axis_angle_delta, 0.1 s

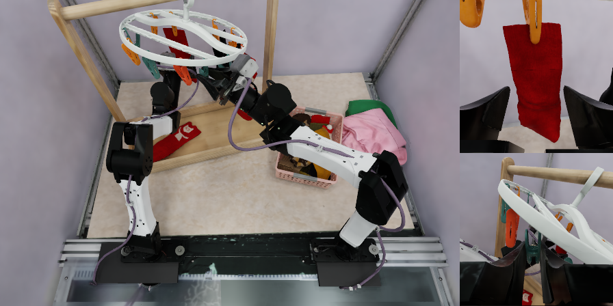R 348 103 448, 47 78 41, 80 -57 17, 20. L 597 220 284, 92 -12 38, -14 -99 0, 86. Camera -158 16 955, 48 4 -88, 0 -100 -4

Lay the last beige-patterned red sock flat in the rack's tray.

right gripper: 0.0
left position: 0.3 -0.1 0.3; rotation: 0.17 -0.95 0.25 0.5; gripper: 8.7
